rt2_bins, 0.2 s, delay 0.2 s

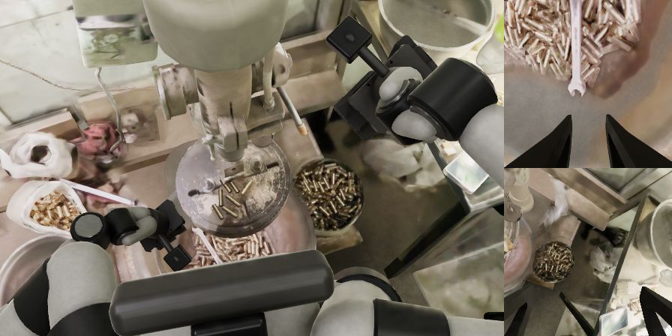R 286 -257 619, 60 -2 -80, 47 -80 37, 89. L 275 94 165, 8 -34 -94, -39 85 -34, 28. Camera -78 -10 1203, 42 -8 -91, -19 -98 0

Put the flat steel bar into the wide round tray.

0 128 128 128 128 128 128 3 134 135 134 131 125 134 170
